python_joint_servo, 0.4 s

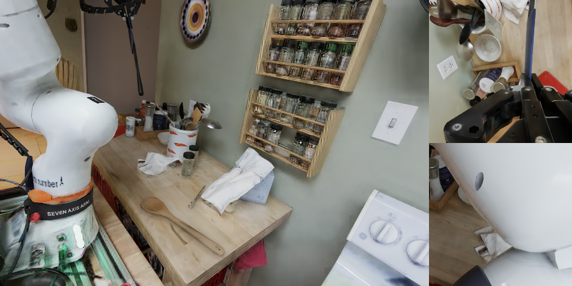R joints 30 -27 20 -104 -4 93 -25, 291 347 565, 31 2 -95, -91 29 -29, 5. Camera -82 -529 495, 69 63 -36, 71 -68 18
arm.servo_j([0.517, -0.471, 0.355, -1.819, -0.067, 1.619, -0.445])
arm.gripper.move(0.005)

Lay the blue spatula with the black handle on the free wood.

arm.servo_j([0.568, -0.529, 0.382, -1.994, -0.078, 1.584, -0.530])
arm.gripper.move(0.000)
